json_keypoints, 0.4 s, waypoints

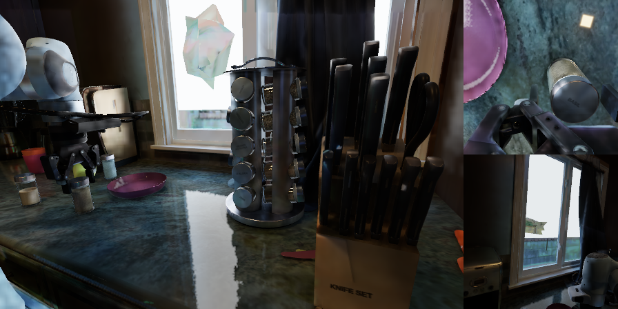R 286 201 72, 0 0 -100, -98 -20 0, 69. Camera -47 -405 278, 88 42 -24, 42 -91 -4
{"arm": {"points": [285.9, 200.8, 192.1, 329.6, 209.3, 72.2, 242.6, 191.9, 72.1]}}

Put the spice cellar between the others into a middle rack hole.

{"arm": {"points": [286.1, 200.8, 192.1, 309.9, 205.3, 72.1, 262.3, 195.8, 72.1]}}
